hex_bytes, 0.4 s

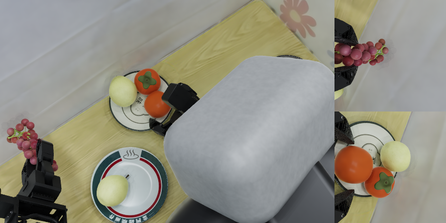R -23 1011 356, -55 70 45, 54 -12 84, 88. L -294 865 199, -29 56 78, 57 -55 61, 36. Camera 1035, 0 95 32, 100 0 0

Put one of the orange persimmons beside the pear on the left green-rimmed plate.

80F80180F7EE809808AC3800800800800800800FFF
